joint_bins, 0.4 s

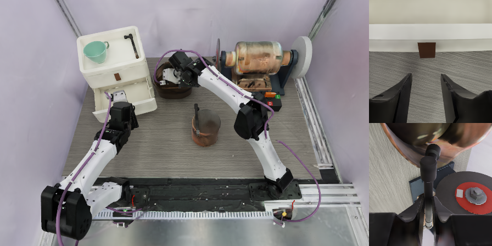R joints 41 134 134 -61 23 -51, 466 -20 160, 59 1 -81, 80 -8 59, 11. L joints -14 58 35 -16 -23 -16, 297 285 127, 80 18 -57, 22 -98 -1, 37. Camera -175 30 909, 49 2 -87, -4 -100 -4

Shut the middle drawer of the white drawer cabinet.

128 129 127 129 129 128 0 128 128 128 127 128 129 109
